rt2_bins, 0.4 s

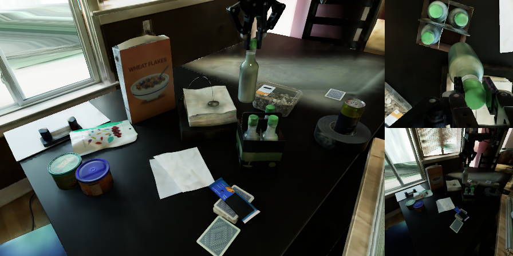R 449 -62 342, -3 2 -100, 65 76 0, 25. Camera 198 505 534, 50 -63 -59, -80 -60 -3

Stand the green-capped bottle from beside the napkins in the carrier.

0 126 127 125 129 128 129 255
